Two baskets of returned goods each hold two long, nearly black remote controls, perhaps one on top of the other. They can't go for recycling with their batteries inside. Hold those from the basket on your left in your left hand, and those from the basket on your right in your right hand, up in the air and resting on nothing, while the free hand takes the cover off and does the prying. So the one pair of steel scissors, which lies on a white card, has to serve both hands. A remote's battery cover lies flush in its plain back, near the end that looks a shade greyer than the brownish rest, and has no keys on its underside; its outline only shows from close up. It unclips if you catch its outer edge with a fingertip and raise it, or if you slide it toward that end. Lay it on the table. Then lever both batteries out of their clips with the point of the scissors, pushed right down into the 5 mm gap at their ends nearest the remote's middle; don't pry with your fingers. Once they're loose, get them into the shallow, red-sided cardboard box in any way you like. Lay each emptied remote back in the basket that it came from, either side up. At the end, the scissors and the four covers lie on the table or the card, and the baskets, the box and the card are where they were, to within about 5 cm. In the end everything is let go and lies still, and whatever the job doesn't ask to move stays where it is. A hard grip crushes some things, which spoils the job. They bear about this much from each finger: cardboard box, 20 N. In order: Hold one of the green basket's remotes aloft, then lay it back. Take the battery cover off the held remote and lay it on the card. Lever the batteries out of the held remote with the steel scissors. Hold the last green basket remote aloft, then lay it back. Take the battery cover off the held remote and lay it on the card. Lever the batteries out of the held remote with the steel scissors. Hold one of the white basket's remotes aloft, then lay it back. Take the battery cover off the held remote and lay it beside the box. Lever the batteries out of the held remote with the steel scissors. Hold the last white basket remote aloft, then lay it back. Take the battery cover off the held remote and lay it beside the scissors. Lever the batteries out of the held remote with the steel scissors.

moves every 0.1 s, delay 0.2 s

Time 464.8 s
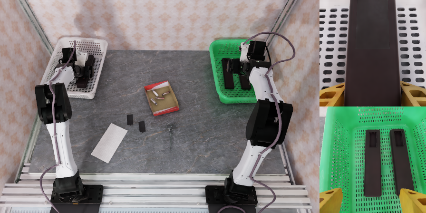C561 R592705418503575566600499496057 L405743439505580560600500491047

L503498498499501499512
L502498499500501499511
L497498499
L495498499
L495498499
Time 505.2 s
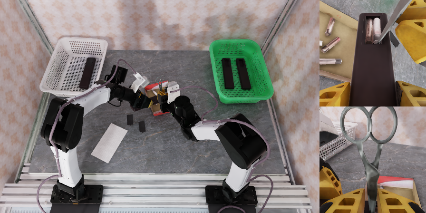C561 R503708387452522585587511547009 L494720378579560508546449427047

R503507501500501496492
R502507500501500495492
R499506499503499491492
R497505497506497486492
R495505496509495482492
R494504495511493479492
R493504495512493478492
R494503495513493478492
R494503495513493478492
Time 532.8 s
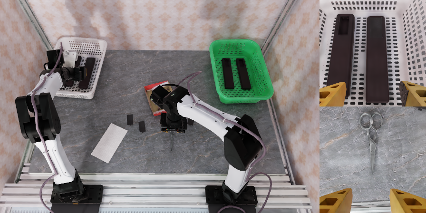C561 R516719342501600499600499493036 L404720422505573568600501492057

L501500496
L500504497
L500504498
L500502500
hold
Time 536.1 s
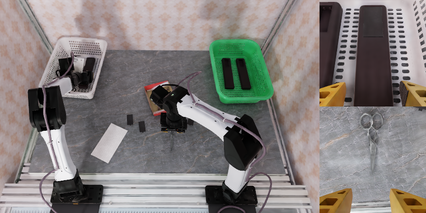C561 R516719343501600499600499493036 L406738431505570571600500492057

L498516509
L498515509
L499514509
L499511509
L499510507
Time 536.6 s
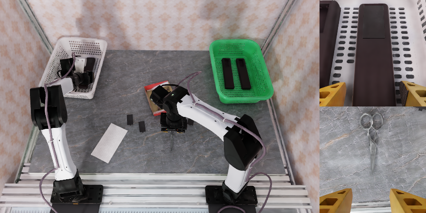C561 R516719343501600499600499493036 L406741433505570572600500492057

L498508506
L498508506
L498508506
L498508505
L498508504
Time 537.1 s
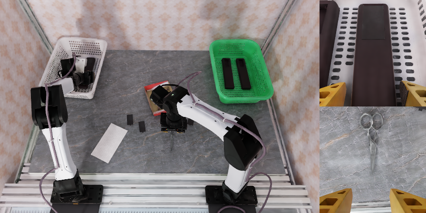C561 R516719343501600499600499493036 L406742434505569572600500492057

L499506502
L499504500
L499504499
L500504498
L500504498
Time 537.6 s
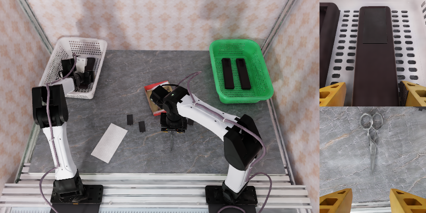C561 R516719343501600499600499493036 L405743436505568573600501493057

L500504498
L500504498
L500504498
L500503498
L500503498
L500503498
L500503498
L500503498
L500503498
L500503498
L500503498
L500503498
L500503498
L500504498499500500460
L500506498499500500460
L499506498499500500460
L499506498499500500460
L499497498499500500460
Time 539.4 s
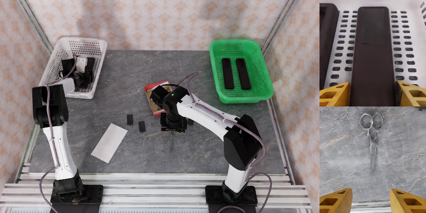C561 R516719343501600499600499493036 L406743436505568574600500493047

L499490498
L499475498
L499460498
L499447497
L499435497
L499423498
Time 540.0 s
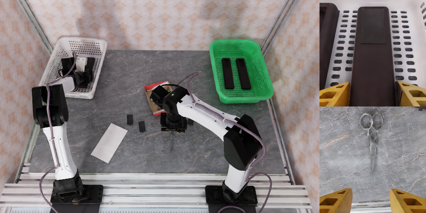C561 R516719343501600499600499493036 L406742435505570571600500493047

L499426503506501501490
L499416507509501501490
L499425508511501501490
L499430507511501501490
L502422505511502500490
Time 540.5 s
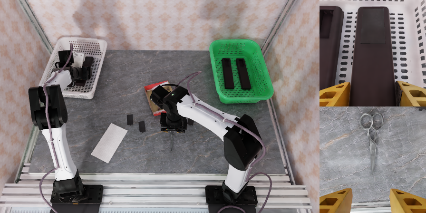C561 R516719343501600499600499493036 L405735433505575565600499494047

L502426506511502500490
L502428508513502500490
L504420506513503500490
L503426506512502500490
L505418506512503500490
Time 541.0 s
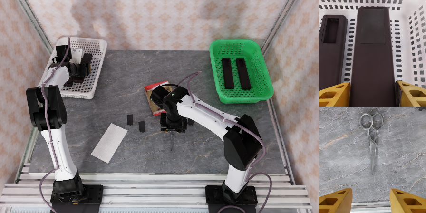C561 R516719343501600499600499493036 L406728433505577564600499494047

L505423505513503500490
L515420498512506498490
L515428498512506498490
L524423494511508497490
L522428498512508497490
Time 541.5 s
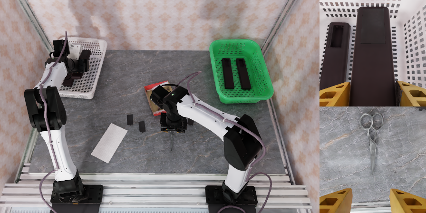C561 R516719343501600499600499493036 L406721432505577563600499494047

L523428497512509496490
R501500502500501502540 L531431492511511495490
R501500505500501503540 L540433485510514493490
R501500505501501503537 L536436488510513494490
R501499505501501504516 L541439484510515493490
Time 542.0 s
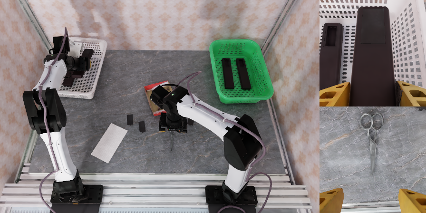C561 R515719343500600499600499493076 L412715429510578561599496489047

R502499505500501503508 L530448487509512494490
R503499509500502506500 L535452482507513493490
R504498514501503510500 L541454477506515492490
R504497518501504513500 L549455471505517491490
R503497514501503511500 L544454475506516491490
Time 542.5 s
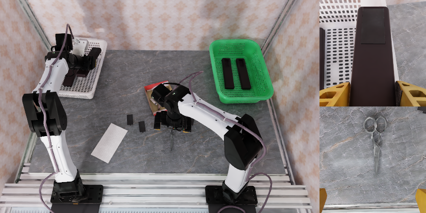C561 R515719345496600499600504491091 L421709425519578560598491480047

R501494513502502513500 L545454474507516491490
R500493514502502515500 L545456473506516490490
R502492518502503517500 L549459469505517490490
R502491515503502514500 L542458474506516490490
R499490515503502515500 L543462473506516490490
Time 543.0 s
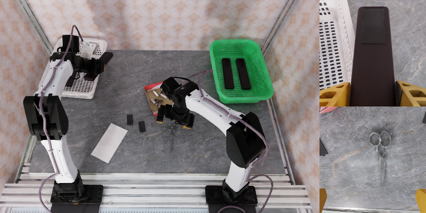C561 R516719351483599499597516484091 L434707417532579553593483468047

R498490515504502516500 L543465471505516489490
R499489519504503518500 L547468468504517489490
R501490515504502515500 L540466473506515490490
R498488515504501515500 L540469473506515489490
R497488515504501516500 L540472472506515488490
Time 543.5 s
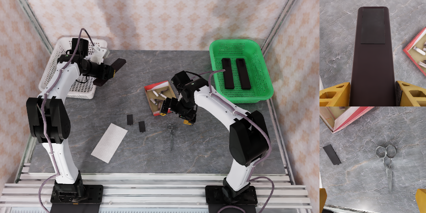C561 R517719358469595501592531477091 L448708409544579543587475457047

R498489519504503518500 L545475471506516487490
R499491516504502515500 L540471478508515488490
R498491515504502515500 L541470481509515487490
R497491516504502516500 L540470483510515487490
R498492519503503518500 L544475479509515486490
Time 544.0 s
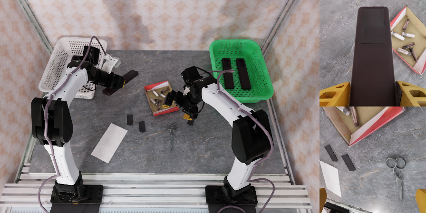C561 R517717365454589505585545472091 L459714399553579531580466450047

R499494517503503515500 L539472482510514487490
R498495517502503516500 L540472482509514486490
R497497517502503516500 L541472483510514485490
R498499520501504518500 L545476480509515484490
R499500516501503515500 L539475482508514485490
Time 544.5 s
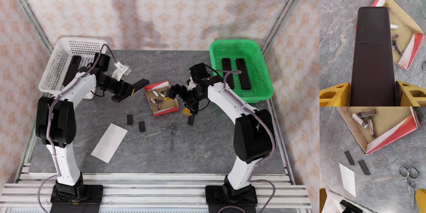C561 R517714372439579511574561470091 L472719391561576521571459442047

R497499516501503515500 L540475483507514484490
R495498517501503515500 L541478483507514484490
R495498519501504516500 L544485479505515484490
R492501520501504515500 L542488478503515485490
R488503520501504514500 L537488482503513485490
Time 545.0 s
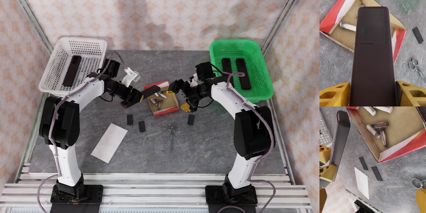C561 R517714378430570514563570467091 L482722385568572514561455435047

R481504517501502511500 L524485489503509487490
R479506513501501508500 L516482493503506488490
R482504510501500506500 L512478497504505489490
R481501507502499505500 L511478497504505489490
R484498508503499504500 L511479496503505490490
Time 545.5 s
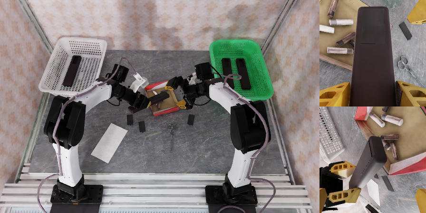C561 R513717385424563517554576463091 L490725380572569507553452430047

R486496509504500504500 L510479495503505490490
R487495510504500504500 L509481496503504491490
R488495511505500503500 L507483496502504493490
R488496511504500503500 L505484498502503495490
R489497511504500503500 L503485499503502496490
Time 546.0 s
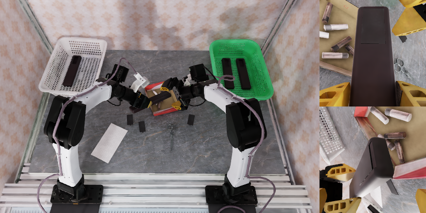C561 R509719385423562516553576462091 L492724379576565506549449429047

R492496510505500502500 L502487500503501498490
R494495510505500502460 L500489501503500499490
R496494509505500502460 L500493501
R497493509505500502472 L499498501
R497494508504500502492 L499502501
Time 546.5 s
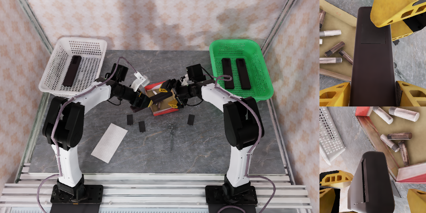C561 R506720386422561516552576462052 L493719379579562505545449427047

R497494508504500502500 L499502501
R497495507504500501500 L499502501
R498497504 L499502501
R499498502 L499502501
L499502501
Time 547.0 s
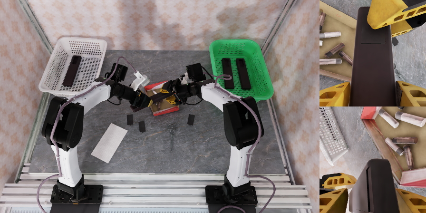C561 R505719388422559518551578465045 L493719379579562506545449427047

L500502501
L500502501
L499502501
L499502501
L500502501
L500502501
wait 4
R500501499497502500500
R500502498494504501500
R500505495490506500500
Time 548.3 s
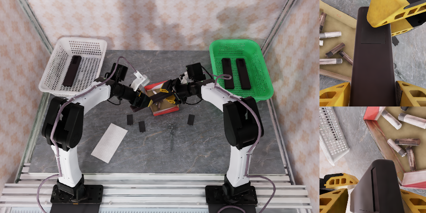C561 R505718388421559518551579465045 L493719379578562506546449427047

R501507493488508499500
R504514490487507496500
R508521486486506493500
R514530481484505491500
R518538476482504489500
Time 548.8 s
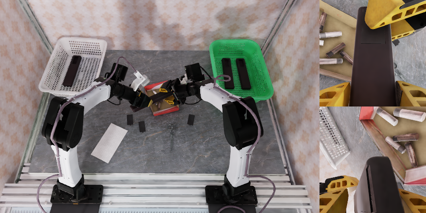C561 R505719388423561518549575456045 L493719379578562506546449427047

R520544473481504488500
R523551469479504486500
R527551472480505486500
R531550475481506485500 L499496502
R534547479483507485500 L500493502
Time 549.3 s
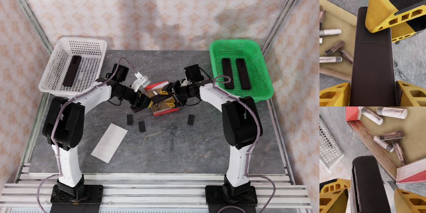C561 R506723386425565515550570450045 L493721378577563505546449428047

R536546482485508485500 L500492502502501497490
R538546484485508485500 L501492502502501498490
R541545486486508485500 L501492502502500498490
R542544488486509485500 L501493502502500498490
R543543489487508486500 L500493502
R538538489489507488500 L500493502
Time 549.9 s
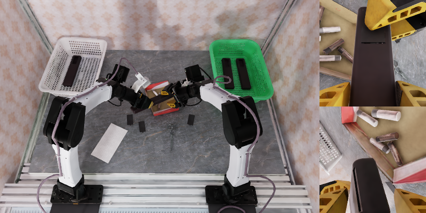C561 R507724386426565516550569448045 L493722378577564504547449428047

R529532488490504490500 L500494502
R522526488492502492500 L500494502
R520521490494501494500 L500494502
R518516494496501496500 L500495502
R517510497498501497500 L500495502
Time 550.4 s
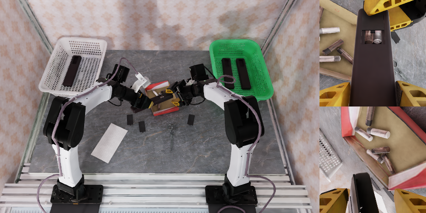C561 R512724389428567520550569447045 L494721378577563504546448428047

R512503498500500499500 L499495502
R507497499502499501500 L499496501
R504493500503498502500 L499496501
R502489502504498503500 L500498500
R503488502505498504520
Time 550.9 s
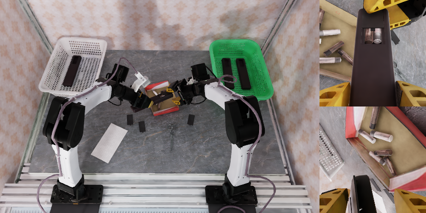C561 R513723391427565521549571450045 L493720378578563505546449427047

R503488503505497504520 L502502498
R505490504506497503511 L502505496
R507490505508497502500 L501511494496501502490
R508491506509497500500 L500511494495501502490
R508491506508498500500 L499511495496500502490
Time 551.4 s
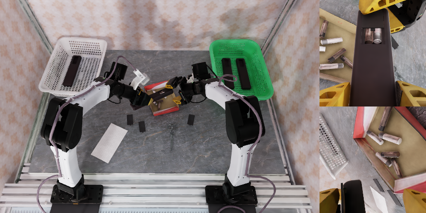C561 R513722392426563523548574453064 L494717380579560508545451425047

R508492506508498500500 L499511496496500503490
R508493507509498499500 L499511496496500503490
R508493506508499499500 L498511496496500502490
R507493505506499499500 L498511497496500502490
R507494503505500499500 L498510497497500502490
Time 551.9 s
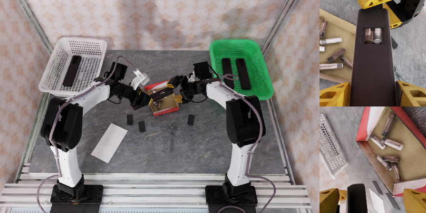C561 R514721394426562525550576458064 L494717380580560508545451425047

R507495503504500500500 L499509498497500502490
R507495503504500500500 L499507499
R507495503504500500500 L499504500
R505495502503500500500
R502495500
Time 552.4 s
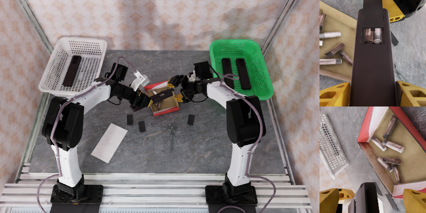C561 R515721395426562526550577460064 L493719379579562505545448427047

R501496498
R500496498
R500496498
R500497498
R500499498
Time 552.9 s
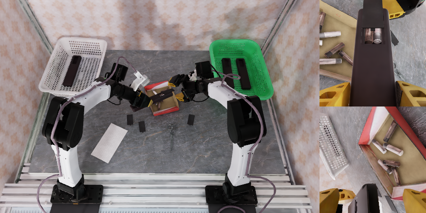C561 R515720396426561528550578462064 L493719379579562505545449427047

R500501498
R500502498
hold
hold
hold
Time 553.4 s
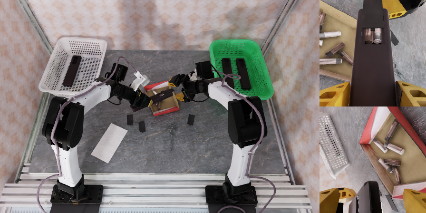C561 R516720395426561528550578462064 L493719379578562505545449427047

hold
R499500500496503501462
R499500500493506502462
R498501500488511504479
R498501500484514505500
R497502500483515505500
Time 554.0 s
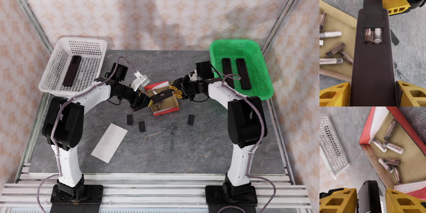C561 R516720395426561528548577459026 L493720379578562505545449427047

R498502501484515505500
R498502501488511503494
R498502500493507502494
R498501500496505501500
R498501500497503500500
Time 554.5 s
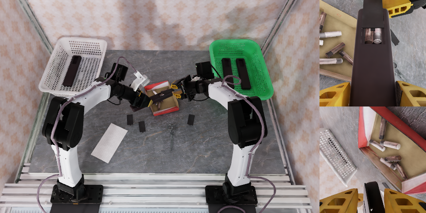C561 R516720395427562529537572441022 L493720379578562505545449427047

R498500500
R498500500
R497500500499501500480
R498500500499501500480
R499500500499500499494
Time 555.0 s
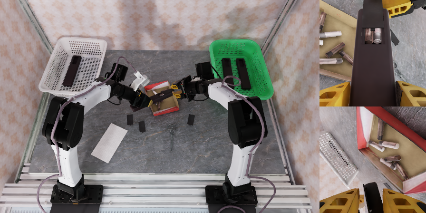C561 R516720395427562529535570438014 L493720379578562505546449427047

R500504498 L502497502
R501504498 L502497503
R501503498 L502497503
R500503499 L501497503
R500503499 L501497502
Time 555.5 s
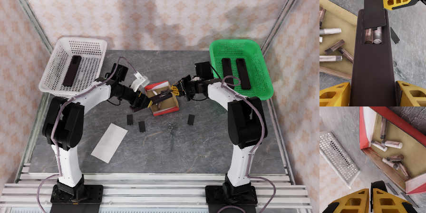C561 R515719396427561530534571438001 L493720378578563505546448428047

R500503499 L502497502
R500503499 L502497502
R500504498 L501497501
R500504498 L501498501
R500503499 L501498501
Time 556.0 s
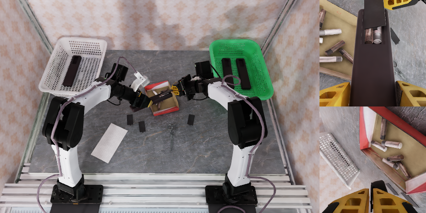C561 R516719396428562530534570438001 L493720379578563505546449428047

R500503499 L501498501
R500503499 L501498501
R500503499 L501498501
R500503499 L501498501
R500503499 L501498501
R500503499 L501498501
R500503499 L501498501
R499503499 L501498501
R500503499 L501498501
R500503499
R500503499
R499503499
R499503499
R500503499
R500503499
R500502499
R500502499
R500502499
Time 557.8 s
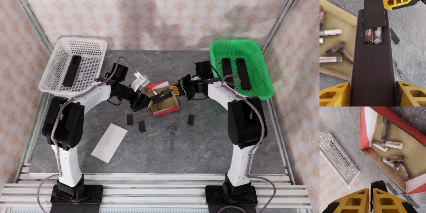C561 R515719396427562530535571438001 L493720379578563505546449428047

R503500501
R505498502
R512493503
R519489503
R526485490
R533483480 L498502498
R532482477 L496503498
R533483467500500496500 L493504500498498502490
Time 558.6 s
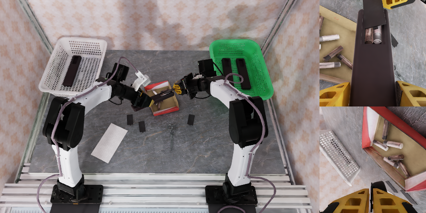C561 R519717396425561528535571439001 L496719378580560504543449425047

R531487459500498494500 L489506504499496504490
R526491459500497494500 L490506504499496504490
R523503453499492490500 L490505504499496504490
R519509455501489488500 L493505501498497503490
R515500469506490489500 L500504494497500502490
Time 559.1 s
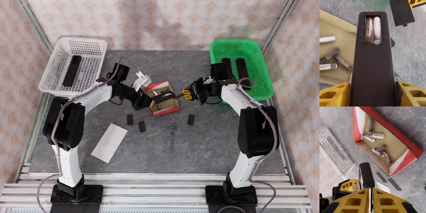C561 R528715385428564525539568438001 L495718379580560505543450425047

R516498471509489488500 L504503491497501501490
R517500472511488486500 L503503491497501501490
R516499476510490487500 L503502491497502501490
R517503473509489485500 L503502491497502501490
R517505471510487484500 L502502492497502501490
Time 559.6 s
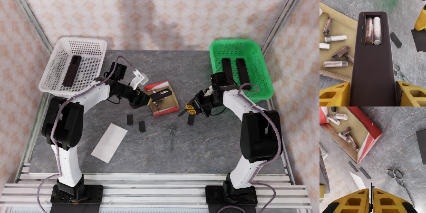C561 R532722370433573513557562445001 L492719381579561508546451426047

R516503475509489486500 L501501495
R515506473509488485500 L500500497
R515508472510487484500
R513504479509491487500
R512505484509492489500
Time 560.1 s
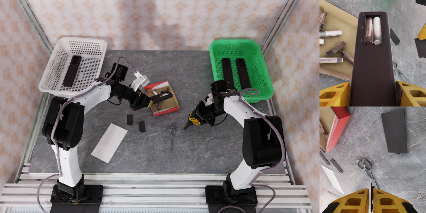C561 R537729357444583504575553459001 L493720379578563505546449428047

R512506491509494490500
R510511494508496492500
R507511501509498494500
R505507509510499496500
R503505513511500497500
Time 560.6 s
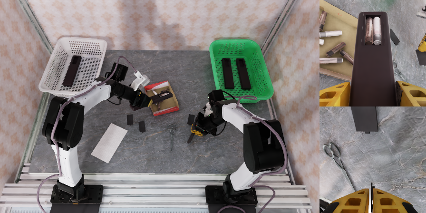C561 R539736347451587497583545466001 L493720379578563505546449428047

R503501514510501498500
R502500513508501498500
R502497512508501497536
R501495510507501496536
R492483507507498491523
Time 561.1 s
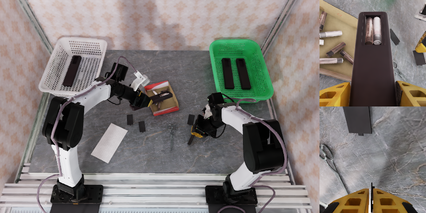C561 R540738348452588499583546469012 L493720379578563505546449427047

R484472504507496487500
R475466504507494482500
R473464503508495478500
R475474499507496475500
R478485495505497474500
